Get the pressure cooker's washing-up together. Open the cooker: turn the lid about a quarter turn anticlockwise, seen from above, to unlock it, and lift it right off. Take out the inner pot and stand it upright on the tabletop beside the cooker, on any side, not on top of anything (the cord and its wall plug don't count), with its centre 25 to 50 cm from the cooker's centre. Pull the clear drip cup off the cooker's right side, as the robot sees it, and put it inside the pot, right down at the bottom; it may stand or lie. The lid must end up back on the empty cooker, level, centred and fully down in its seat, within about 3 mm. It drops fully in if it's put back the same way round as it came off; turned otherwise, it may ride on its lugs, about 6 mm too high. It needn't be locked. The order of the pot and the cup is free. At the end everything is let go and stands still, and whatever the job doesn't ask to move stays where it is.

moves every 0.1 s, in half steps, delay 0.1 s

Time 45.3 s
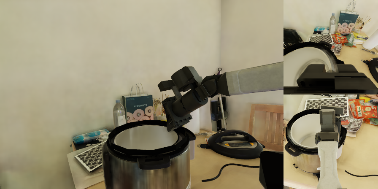C508 R522554391458553573585495553005

R503496498
R503496498
R503496498
R503496498
R503496498
R504496500
R504492500
R503490498501500502495
R502486499502500503495
R502482499
R501478497503500505495
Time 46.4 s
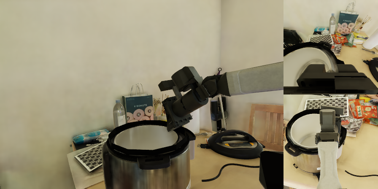C508 R522554391457553573585496552005

R499476498504500507495
R499476498504500507495
R499476498503500505495
R499476498
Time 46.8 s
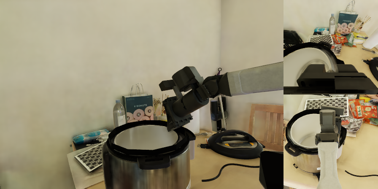C508 R522554390457553573585497552005

R500476500
R500476500
R500476500
R498476501
R498478501
R498478501
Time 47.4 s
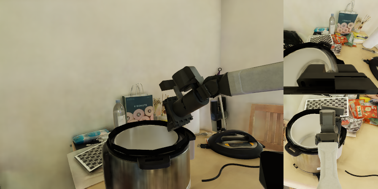C508 R522554390457553573586498551005

R498478501
R497478502505498504495
R497480502505498504495
R496480505507498503495
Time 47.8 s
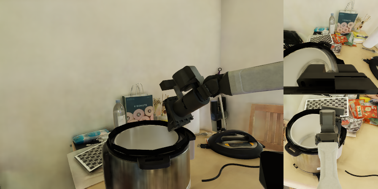C508 R522554390458553573586498551005

R496480505507498503495
R494482506507498503495
R494482506507498503495
R494482506505498504495
R494482506505498504495
R494482506505498504495
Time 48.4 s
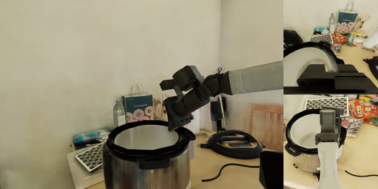C508 R522554389458554573586498552005

R494482506505498504495
R494484506505500504495
R493484507504500507495
R493484507504500507495
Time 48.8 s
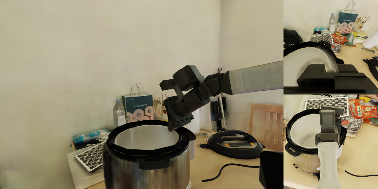C508 R523554389458554573585497552005

R493484507503500505495
R494484506503500505495
R494486506505500504495
R497492507
R500496507
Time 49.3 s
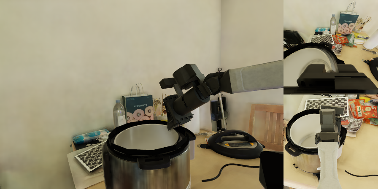C508 R522553389456553572585498553005

R500496507
R499496506
R499496506
R499496506
R500498504
R500498504
R499498503
hold
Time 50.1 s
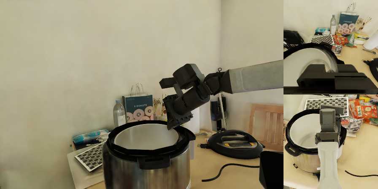C508 R522552390455552573584497554005

hold
R499494503
R501490502499502503495
R501486502
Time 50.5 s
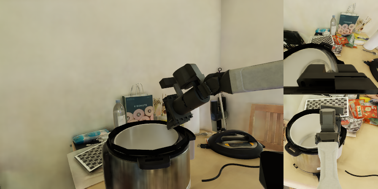C508 R521552390455552573584497554005

R501482502
R502478503498502504495
R504474502498502504495
R504476502498502504495
R504480502
R507484503
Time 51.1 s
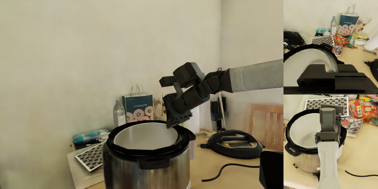C508 R521551390454551573584499554005

R507484503
R507484503
R507484503
R508486505
R506488506
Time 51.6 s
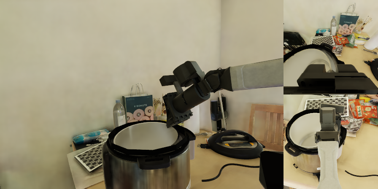C508 R521550389454552572584500554005

R504492507
R504494510
R504496510
R504498510
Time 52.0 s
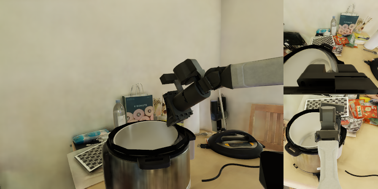C508 R521549389454553572584500554005

R504502510
R503502508
R503502508
R503502508
R503502508
R503502508
R503502508
R503502508
R503502508
R503498508
R503492508
R504488507
